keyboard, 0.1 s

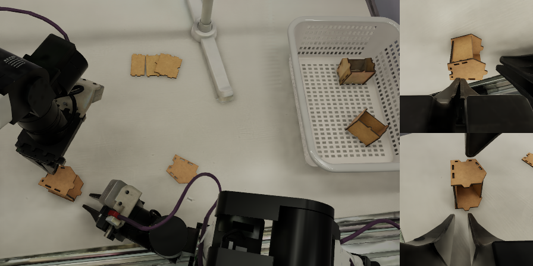R -143 677 123, -89 7 44, 44 0 90, 19. L -205 625 178, -2 100 0, 93 1 -36, 0. Camera 719, 8 93 37, 100 -9 0

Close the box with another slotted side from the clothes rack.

-
